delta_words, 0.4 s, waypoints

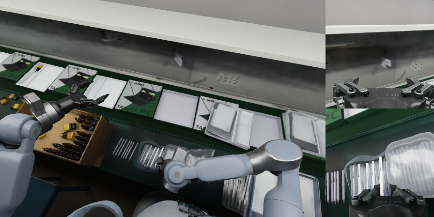R -8 858 190, -21 91 36, 86 35 -38, 19. L -259 504 410, 62 24 75, 77 1 -64, 103. Camera 932, 0 85 52, 100 0 0

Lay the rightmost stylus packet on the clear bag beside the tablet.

R left 3 down 7 away 2 ccw 1 close 1
